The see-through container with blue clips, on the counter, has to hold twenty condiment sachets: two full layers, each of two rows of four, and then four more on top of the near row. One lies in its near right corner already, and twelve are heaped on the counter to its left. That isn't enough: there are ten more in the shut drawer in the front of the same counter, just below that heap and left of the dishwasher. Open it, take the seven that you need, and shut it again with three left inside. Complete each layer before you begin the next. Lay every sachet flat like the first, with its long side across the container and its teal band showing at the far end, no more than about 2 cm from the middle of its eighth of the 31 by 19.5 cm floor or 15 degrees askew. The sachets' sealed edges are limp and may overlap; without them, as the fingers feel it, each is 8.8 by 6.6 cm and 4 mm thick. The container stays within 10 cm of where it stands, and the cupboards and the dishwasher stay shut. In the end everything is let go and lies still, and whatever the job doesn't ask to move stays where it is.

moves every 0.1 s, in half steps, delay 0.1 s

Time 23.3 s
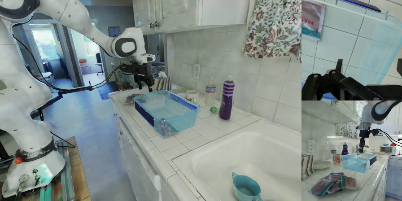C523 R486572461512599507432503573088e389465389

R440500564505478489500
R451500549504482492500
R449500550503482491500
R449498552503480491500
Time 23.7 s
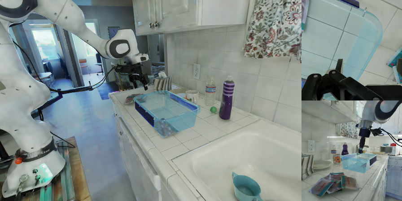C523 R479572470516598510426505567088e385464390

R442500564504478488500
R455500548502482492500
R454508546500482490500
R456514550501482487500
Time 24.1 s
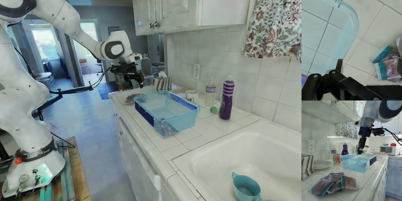C523 R471572479520597513420508560088e382464391

R449520560500480486500
R460518547500486490500
R459530550500484490500
R462540553500484490500
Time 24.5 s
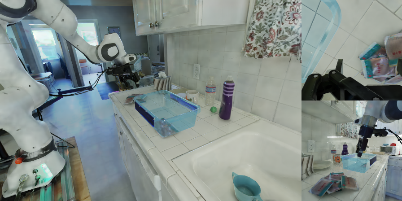C523 R464574487525596515416514552088e381464392

R457554561502480489500
R465546551503486493500
R464550554504486495500
R467550554503484493500
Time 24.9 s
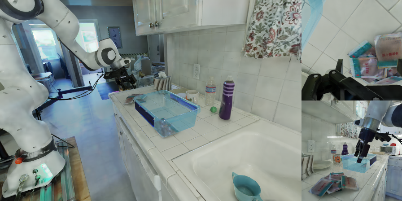C523 R459579493531594516413521545088e386465393

R467552557503484493500
R469548553502486496500
R482532541503492501500
R493524539503494501500
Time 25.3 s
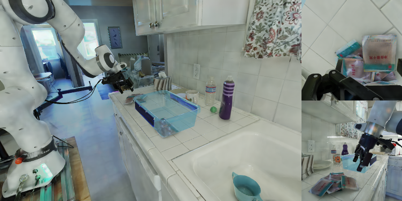C523 R453586499534592518411526538088e393467395

R498518536503494498500
R498518536503494498500
R496518532502494499500
R496516529
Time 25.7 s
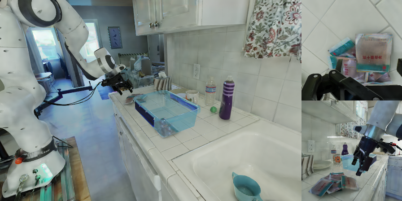C523 R451590502535591520410527535088e397468396

R498514528502496499500
R499512527
R501512526501496497500
R503510522
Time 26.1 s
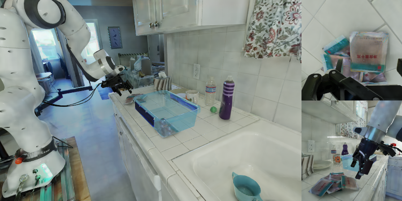C523 R449592505536591521410528532088e399469398

R505508518
R507504514
R510502510
R510500510
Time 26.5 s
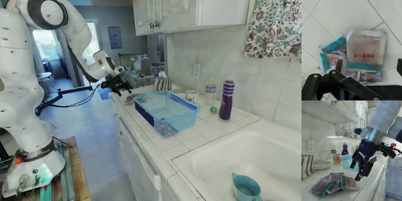C523 R448593506536591522409529531088e400470399

R510500510
R508502509
R506502505
R504502502
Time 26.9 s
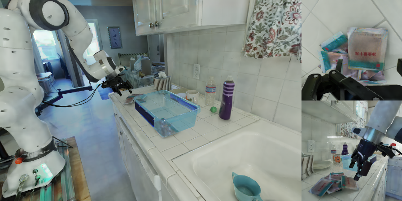C523 R449592507536591522410529531088e401471399

hold
hold
hold
hold
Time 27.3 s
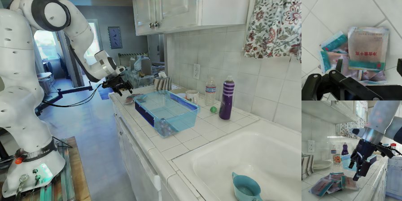C523 R449593507536591521409528532088e402471399

R506514501
R511528505
R511528505
R507534507
R506532508
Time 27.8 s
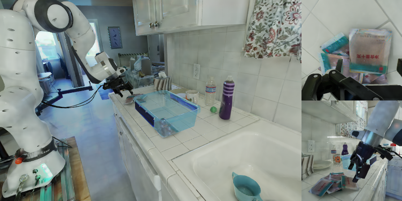C523 R451595507537590521410530531088e404472400

R503530508
R503528508
R503524508
R503522508
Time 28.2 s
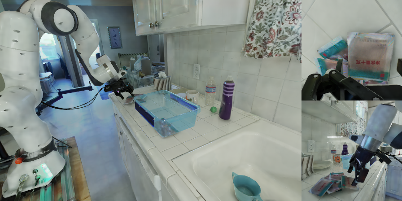C523 R452600508537591521410530531088e408474402

R502520506
R502520506
R499514506
R499508506
